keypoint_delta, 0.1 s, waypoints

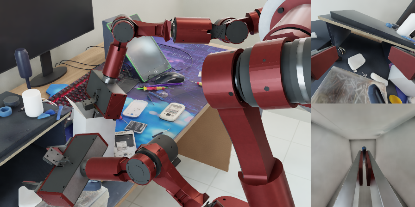R -173 612 870, -32 93 -17, -47 0 88, 4. L -259 570 651, -81 38 45, 36 -28 89, 92. Camera 716, 0 52 85, 100 0 0

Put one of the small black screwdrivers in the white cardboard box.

R500499499506501489494501511 L499497499
